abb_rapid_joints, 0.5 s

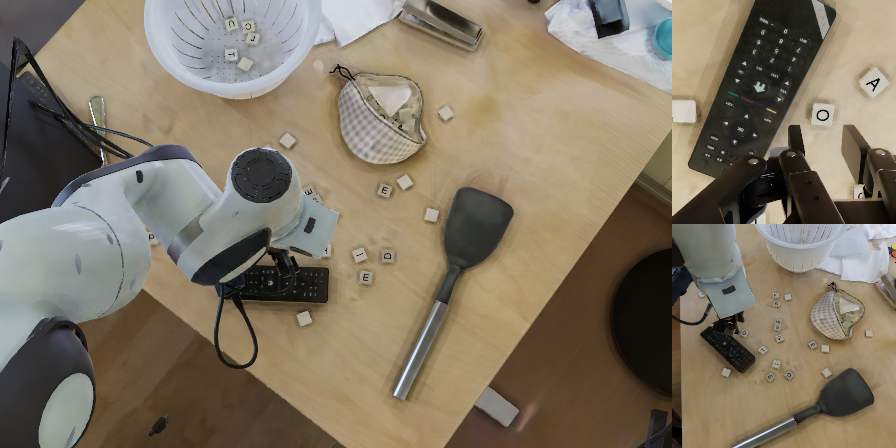R joints 19 24 -40 -136 35 151 18, 449 -203 71, 0 2 -100, 92 40 1, 31. Camera 123 -298 1421, 26 0 -97, 0 -100 0
MoveAbsJ [18.6,24.4,-39.6,-136.2,35.1,151.2,17.7], vmax, fine, tool0;
g_MoveTo 31.4;

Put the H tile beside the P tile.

MoveAbsJ [10.3,36.2,-38.3,-126.0,44.4,148.6,30.3], vmax, fine, tool0;
g_MoveTo 31.9;
